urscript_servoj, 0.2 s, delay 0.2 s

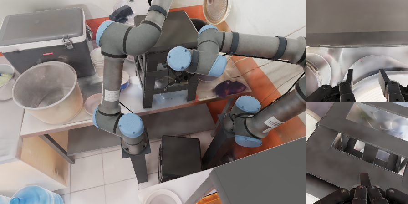R joints 159 -105 104 -95 -136 -129, 199 50 414, 70 -19 -69, -10 93 -36, 0. L joints 56 -61 40 -61 -95 -214, 591 43 415, -15 1 -99, 0 100 1, 40. Camera -468 275 1067, 56 -10 -82, -19 -98 -1
servoj([2.7689, -1.8289, 1.8202, -1.6579, -2.3687, -2.2475]) # right
rq_move(255) # right
servoj([0.9763, -1.0701, 0.6896, -1.0651, -1.6505, -3.7426]) # left
rq_move(138) # left

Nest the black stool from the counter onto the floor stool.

servoj([2.7335, -1.8225, 1.8325, -1.7118, -2.3633, -2.2989]) # right
servoj([0.9963, -1.0491, 0.8264, -1.0804, -1.7340, -3.7061]) # left
rq_move(139) # left
